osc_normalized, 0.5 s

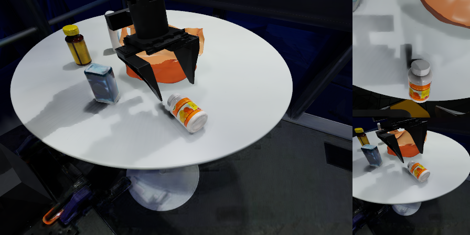R 356 -184 105, 4 -21 -98, 97 -24 9, 74. Camera 149 -347 312, 53 40 -75, 64 -77 3

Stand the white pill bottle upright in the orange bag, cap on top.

[0.008, -0.064, -0.047, -0.001, 0.002, -0.004, -1.00]
